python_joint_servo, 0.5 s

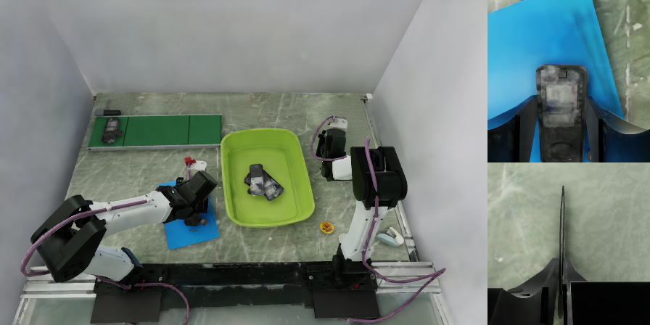R joints 1 112 45 38 10 5, 465 -325 19, 87 -16 -47, -18 -98 1, 5. L joints -48 80 37 -18 -28 -36, 236 138 38, 64 0 -77, -6 -100 -5, 46. Camera -184 8 942, 53 -3 -85, -2 -100 2
right.servo_j([0.014, 1.954, 0.787, 0.660, 0.166, 0.085])
right.gripper.move(0.005)
left.servo_j([-0.833, 1.405, 0.643, -0.312, -0.485, -0.620])
left.gripper.move(0.046)

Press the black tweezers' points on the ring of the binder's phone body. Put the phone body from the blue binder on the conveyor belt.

right.servo_j([0.024, 1.977, 0.790, 0.689, 0.200, 0.101])
right.gripper.move(0.000)
left.gripper.move(0.030)
